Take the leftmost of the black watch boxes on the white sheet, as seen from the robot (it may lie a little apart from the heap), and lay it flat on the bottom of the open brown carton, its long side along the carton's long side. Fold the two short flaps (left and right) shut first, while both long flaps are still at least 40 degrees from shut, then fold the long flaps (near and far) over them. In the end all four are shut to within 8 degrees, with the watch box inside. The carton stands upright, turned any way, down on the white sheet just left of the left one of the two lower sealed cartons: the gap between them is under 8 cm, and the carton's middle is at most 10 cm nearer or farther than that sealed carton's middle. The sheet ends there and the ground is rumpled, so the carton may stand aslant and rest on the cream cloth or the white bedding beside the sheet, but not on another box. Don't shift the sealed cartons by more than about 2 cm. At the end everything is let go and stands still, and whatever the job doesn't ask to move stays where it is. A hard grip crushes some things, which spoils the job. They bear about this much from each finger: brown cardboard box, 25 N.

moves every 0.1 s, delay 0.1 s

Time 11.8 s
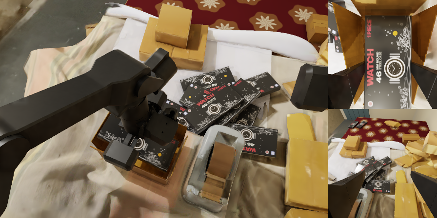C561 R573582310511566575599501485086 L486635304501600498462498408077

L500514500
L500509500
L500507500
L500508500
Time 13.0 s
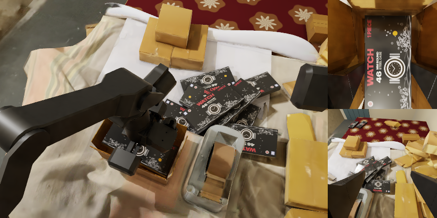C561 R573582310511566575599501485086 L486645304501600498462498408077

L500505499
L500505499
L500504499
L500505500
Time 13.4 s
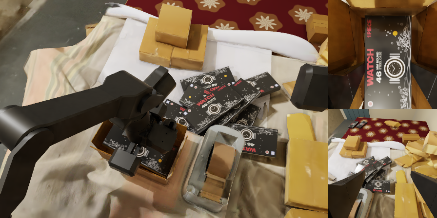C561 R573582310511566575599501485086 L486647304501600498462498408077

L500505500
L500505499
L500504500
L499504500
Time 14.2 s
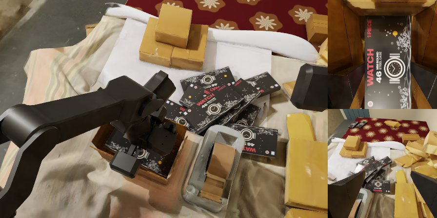C561 R573582310511566575599501485086 L486650304501600498462498408077

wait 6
L500500499500500500514
L500500500500500500509
L500501500500500501506
L500500500
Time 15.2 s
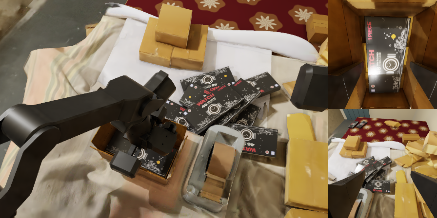C561 R573582310511566575599501485086 L486650304501600498462498408087

hold
hold
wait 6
L500493501
L499476502
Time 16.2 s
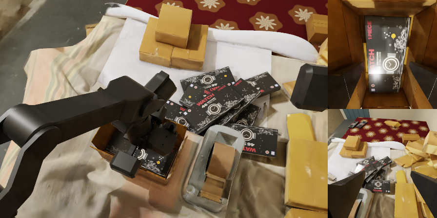C561 R573582310511566575599501485086 L486650304500600498462498408085

L498456503
L495446500501500501500
L494448497
L495464497
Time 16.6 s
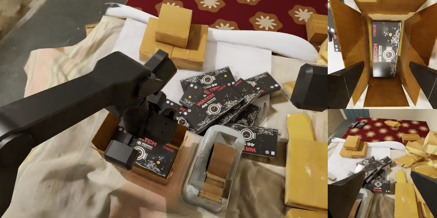C561 R573582310511566575599501485086 L486636305500600498462498407085

L498485498
L499497499
hold
hold
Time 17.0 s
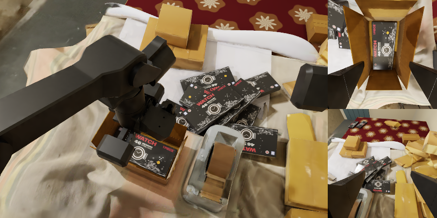C561 R573582310511566575599501485086 L484627304499600499462498407085

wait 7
L493501505
L474503517
L451505528501500501500
L438507530
L440507523
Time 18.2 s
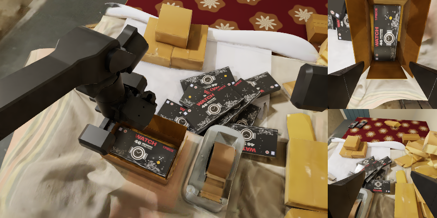C561 R573583310511566575599501485086 L471628312500600499462499407085

L457504514
L482502505
L497501501
hold
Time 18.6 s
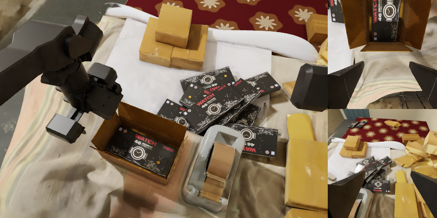C561 R573583310511566575599501485086 L457630317500600499462499408085

hold
hold
L501506499500500500460
L501511499500500500460
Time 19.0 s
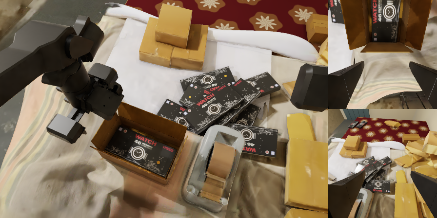C561 R573583310511566575599501485086 L457630317500600499462499408078

L503514498500500500473
L504512499500500500495
L508510497500500500510
L511508495
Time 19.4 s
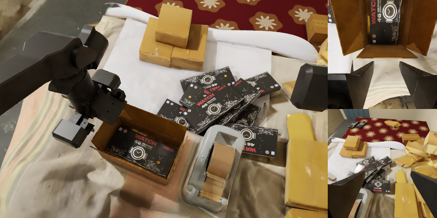C561 R573583310511566575599501485086 L459635316500600499462499408045

L513506495
L513505495
L512504495
L512505495
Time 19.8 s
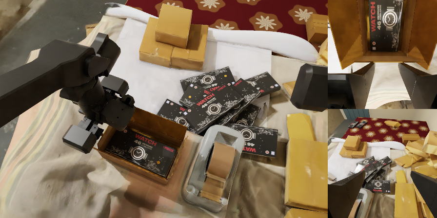C561 R573583310511566575599501485086 L463637314499600499462499408043

L512506496
L511508496
L508510496
L507511498
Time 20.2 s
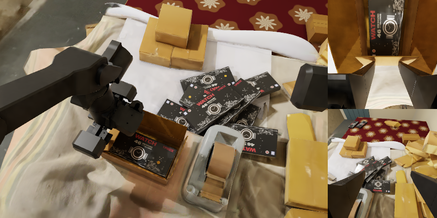C561 R573583310511566575599501485086 L468640312499600499462499408043

L504507499
L503507499
L503508498
L504509498
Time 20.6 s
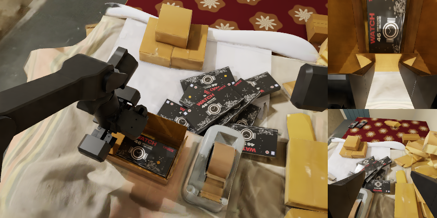C561 R573583310511566575599501485086 L470643311499600499462499408043

L503508499
L503507499
L503506499
L502506499
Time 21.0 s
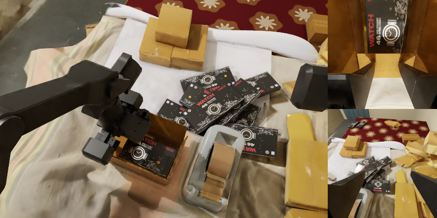C561 R573583310511566575599501485086 L471646311499600499462499408043

L501504500
L500503499
L500502499
L500497500
L501492500
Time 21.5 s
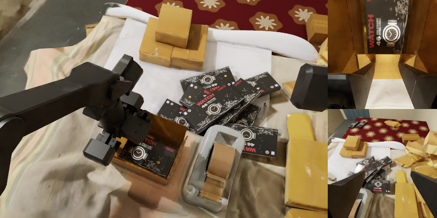C561 R573583310511566575599501485086 L471647310499600500462500408043

L501489500
L501487501
L501492501
L501496501
